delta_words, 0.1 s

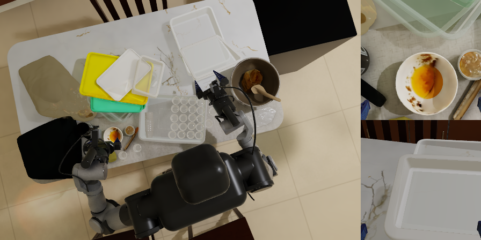R 121 1247 317, -45 29 84, 88 -2 48, 103. L -366 1249 6, -4 87 50, 100 2 4, 103. Camera 1410, 0 100 8, 100 0 0

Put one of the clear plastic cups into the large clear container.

L left 26 down 11 near 48 tipnear 9 cw 2
